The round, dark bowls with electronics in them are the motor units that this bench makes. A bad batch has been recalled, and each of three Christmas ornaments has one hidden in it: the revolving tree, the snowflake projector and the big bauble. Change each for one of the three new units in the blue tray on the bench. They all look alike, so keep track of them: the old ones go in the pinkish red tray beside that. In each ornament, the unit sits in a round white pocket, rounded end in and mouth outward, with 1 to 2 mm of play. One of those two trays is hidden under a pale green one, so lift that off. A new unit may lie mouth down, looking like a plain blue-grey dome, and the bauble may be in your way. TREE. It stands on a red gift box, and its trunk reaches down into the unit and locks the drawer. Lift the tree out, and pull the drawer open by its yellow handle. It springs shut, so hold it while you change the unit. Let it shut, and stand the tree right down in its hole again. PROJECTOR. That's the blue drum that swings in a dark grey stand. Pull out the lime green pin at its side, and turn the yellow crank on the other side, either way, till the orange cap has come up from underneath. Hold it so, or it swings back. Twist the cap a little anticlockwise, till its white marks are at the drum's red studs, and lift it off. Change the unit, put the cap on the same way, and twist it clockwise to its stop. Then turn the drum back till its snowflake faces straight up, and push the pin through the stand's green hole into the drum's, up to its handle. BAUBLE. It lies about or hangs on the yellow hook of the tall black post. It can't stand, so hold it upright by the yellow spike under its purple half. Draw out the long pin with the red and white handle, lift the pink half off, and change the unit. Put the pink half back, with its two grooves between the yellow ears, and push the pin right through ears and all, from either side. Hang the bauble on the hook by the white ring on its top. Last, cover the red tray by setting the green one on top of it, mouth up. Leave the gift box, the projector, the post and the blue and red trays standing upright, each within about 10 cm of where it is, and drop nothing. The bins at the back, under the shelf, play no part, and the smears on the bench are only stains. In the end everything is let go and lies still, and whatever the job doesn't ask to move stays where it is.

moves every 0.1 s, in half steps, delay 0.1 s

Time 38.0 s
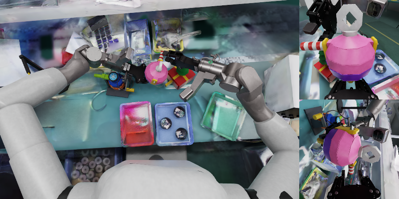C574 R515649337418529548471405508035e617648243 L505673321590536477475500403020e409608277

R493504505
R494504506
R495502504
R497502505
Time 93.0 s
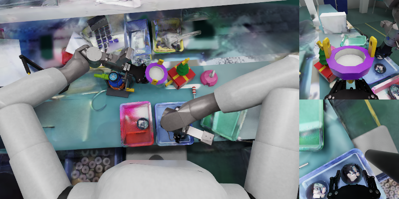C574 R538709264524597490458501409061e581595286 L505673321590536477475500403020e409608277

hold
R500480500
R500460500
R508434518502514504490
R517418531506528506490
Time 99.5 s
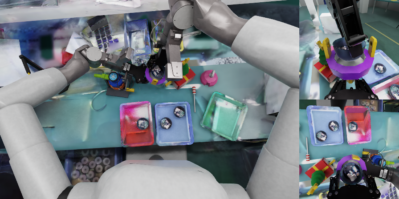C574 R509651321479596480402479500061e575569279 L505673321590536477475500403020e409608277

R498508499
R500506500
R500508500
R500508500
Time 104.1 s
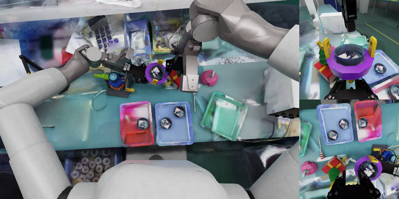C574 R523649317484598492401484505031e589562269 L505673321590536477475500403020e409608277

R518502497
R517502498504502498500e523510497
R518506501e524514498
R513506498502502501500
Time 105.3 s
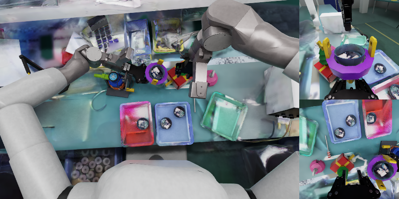C574 R533653316487599498401487509031e598564266 L505673321590536477475500403020e409608277

R506500501e513512501
R503502499
R505502499501500498500
R507502500
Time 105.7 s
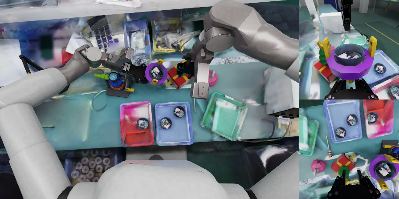C574 R534653316487599499401487510031e599565266 L505673321590536477475500403020e409608277

R506502501
R508500502503502499500
R507502500
R507500500
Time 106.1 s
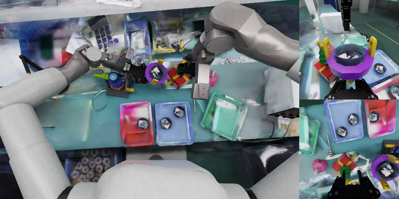C574 R536654316488599500401488510031e600565266 L505673321590536477475500403020e409608277

R506500501
R506500501
hold
hold
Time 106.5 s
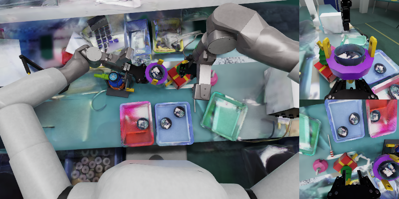C574 R537654317488599500401488510031e601566265 L505673321590536477475500403020e409608277

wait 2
R504504505503502499500e503502499
R517518519506506497500e510514503
R535538534507510495500e518530508
R553558545510512494500e528544512
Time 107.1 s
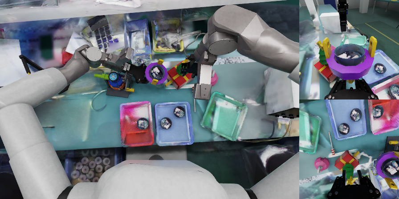C574 R540657320490599504401490513031e603568265 L505673321590536477475500403020e409608277

R568572554513514494500e534556508
R579582555516516493500e538564506
R589590554517518491500e540568503
R594590545517518491500e539568497
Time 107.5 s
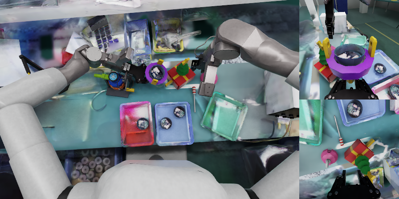C574 R555671332498598517402494521031e609578267 L505673321590536477475500403020e409608277

R595586536516516488500e536564493
R591578527514514487500e531558490
R577566519512512491500e528550488
R561550510508508493500e520536489
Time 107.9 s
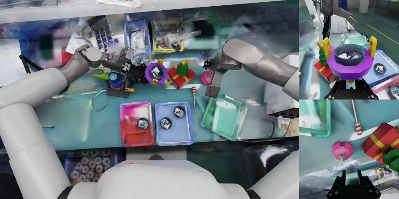C574 R574686340509595530405499530031e616590265 L505673321590536477475500403020e409608277

R537530503505506496500e512522491
R514514499e505510496
R503504499
hold
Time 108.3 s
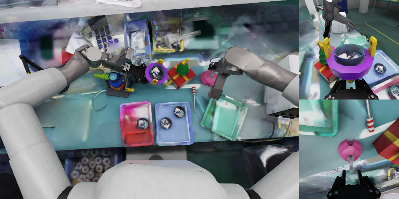C574 R581692341512594533406500534031e619594264 L505673321590536477475500403020e409608277

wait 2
R500506500
R503514499501498498500
R501516498
R500514496
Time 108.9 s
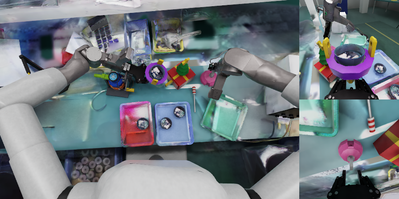C574 R581693341512593533406501533031e619595264 L505673321590536477475500403020e409608277

R499512497e503516499
R499512497e503518499
R499514497
R500512500
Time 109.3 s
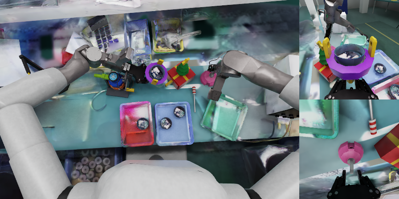C574 R581695341513594533406501533031e619597264 L505673321590536477475500403020e409608277

R499510502
R500508500
R500508500
R500508500
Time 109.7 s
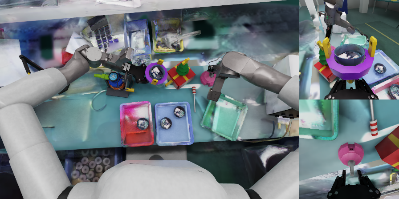C574 R581697341512594533406501533031e619598264 L505673321590536477475500403020e409608277

R500508500
R500508500
R500510500
R500510500
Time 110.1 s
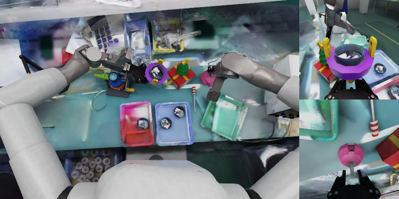C574 R581698341512594533406501533031e618598265 L505673321590536477475500403020e409608277

R500510500
R500508500
R500508500
R500506500
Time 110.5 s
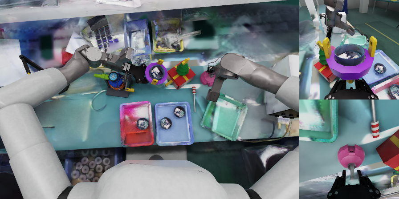C574 R581700341512594533406501533031e618599265 L505673321590536477475500403020e409608277

R500504500500500500469
R500502500500500500469
R500502500500500500481
R500502500501500498492
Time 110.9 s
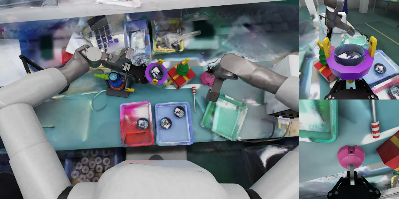C574 R581700341512594533406501533009e618599265 L505673321590536477475500403020e409608277

R500502500501500498492
R499502497500500500492
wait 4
R501490498
R501478498
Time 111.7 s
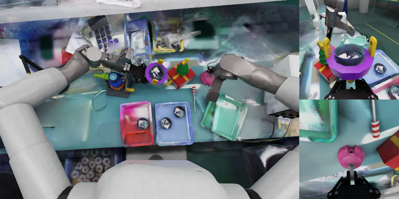C574 R581700341513593534406501533009e619599265 L505673321590536477475500403020e409608277

R495440485501500505492
R486406473505500512492
R470396464505500515492
R461400459506500513492
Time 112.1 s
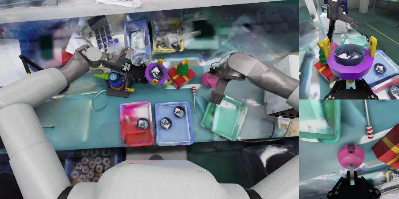C574 R579690335508594532406497533009e623596259 L505673321590536477475500403020e409608277

R449404461506498513492
R444404465507498511492
R441406470507498508492
R437408473507498508492
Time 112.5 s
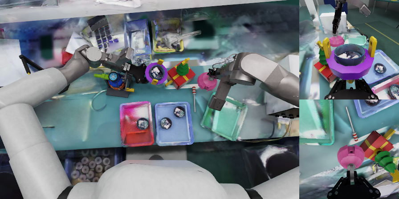C574 R569673325501594534406489532009e627592251 L505673321590536477475500403020e409608277

R433408480507498508492
R429408482505498507492e481442505
R427408486506496506492e471430511
R429406491508496502492
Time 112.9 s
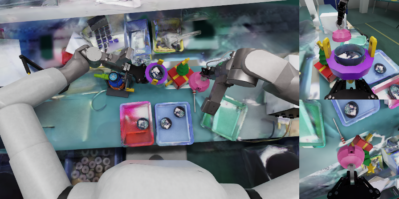C574 R557659319495594534407484532009e626586251 L505673321590536477475500403020e409608277

R427412495507498504492
R423414497507496504492
R420416502505496503492e441420510
R416416505505498503492e432410505
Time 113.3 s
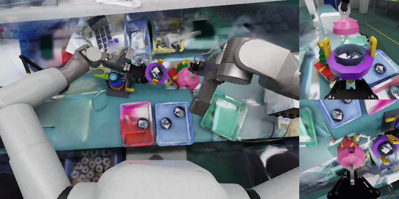C574 R540641316491593535407480530009e617573255 L505673321590536477475500403020e409608277

R420416514509498501492
R414424517508496502492
R436454514e438448503
R461480512e452456491
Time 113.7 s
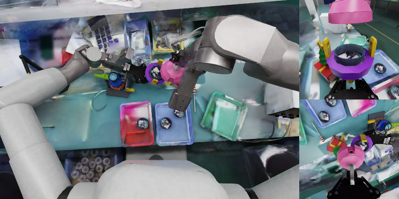C574 R524628317489592537406478527009e604560258 L505673321590536477475500403020e409608277

R480490511
R481490510503498499492
R479492509
R480494507e472476493
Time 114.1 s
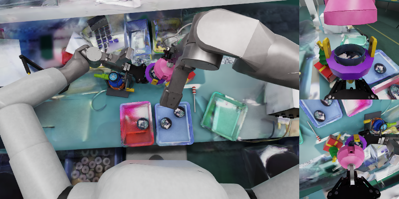C574 R519627319489592538406478526009e597555257 L505673321590536477475500403020e409608277

R481494505e471474490
R488490509
R486492508
R487494506
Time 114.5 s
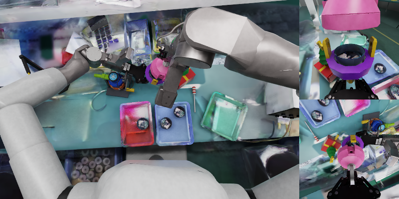C574 R516627320489592538406478526009e593552257 L505673321590536477475500403020e409608277

R486494504503498499492
R489492503e485488494
R494496503e489488491
R497498505
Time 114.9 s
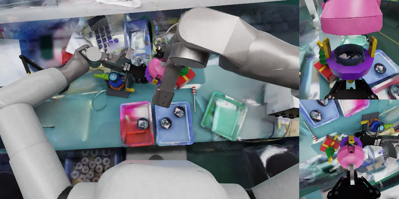C574 R514627320489592538406479525009e591551257 L505673321590536477475500403020e409608277

R496500502
R496500502
R496502502
R496502502
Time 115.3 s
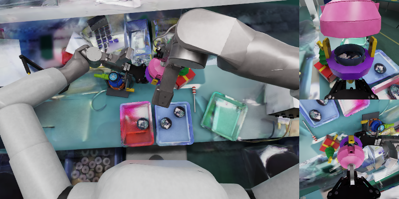C574 R514628320490592538406479525009e590551257 L505673321590536477475500403020e409608277

R496502502
R496502502
R496502502
R496502502
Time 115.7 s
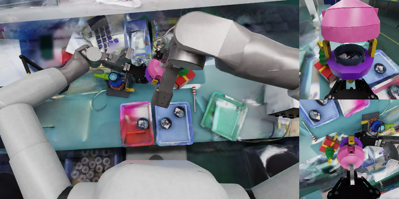C574 R514629320490592538406479525009e590551257 L505673321590536477475500403020e409608277

R496502502
R496502502
hold
R497496501
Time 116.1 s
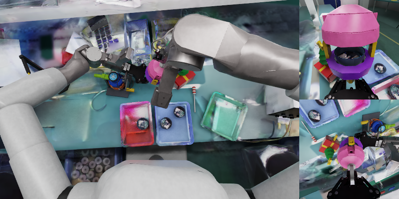C574 R514630321490592538406479525009e590551258 L505673321590536477475500403020e409608277

R499494502
R499494502
R498494503
R497496501
R497496501
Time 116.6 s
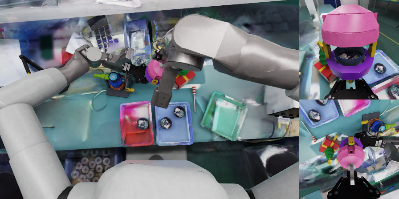C574 R514630321489592538406479525009e590551258 L505673321590536477475500403020e409608277

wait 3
R500502500
R500506500
R497508501503498499492
R498508499
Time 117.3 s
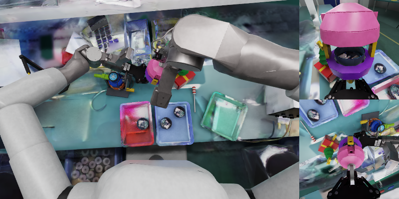C574 R513630321489591539406478525009e590551258 L505673321590536477475500403020e409608277

R501508498
R502506501
R502508501
R500508500
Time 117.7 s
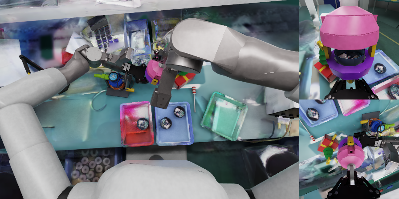C574 R513631321489591540405478524009e589551258 L505673321590536477475500403020e409608277

R501508498
R501508498
R500508500
R500508500
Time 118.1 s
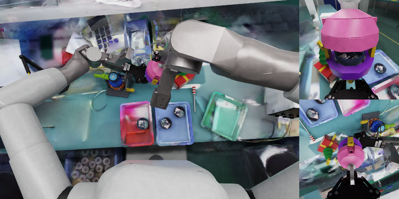C574 R513632321489591540405478524009e589551258 L505673321590536477475500403020e409608277

R502508501
R502506501
R500508500
R500510500
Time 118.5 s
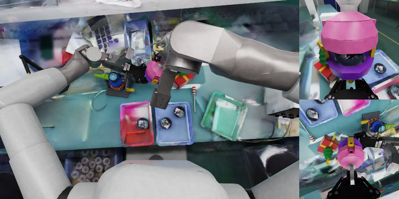C574 R513632321489591540405478524009e589551258 L505673321590536477475500403020e409608277

R500510500
R498508499
R498510499
R498510499
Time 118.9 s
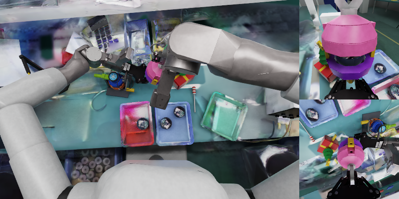C574 R512633321489591540405478524009e589551259 L505673321590536477475500403020e409608277

R498510499
R500508500
R500508500
R500510500
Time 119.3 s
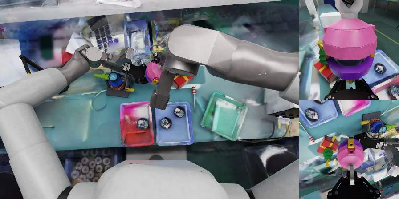C574 R512635321489591540405478524009e588552259 L505673321590536477475500403020e409608277

R498512499
R498512499
R500510500
R500508500
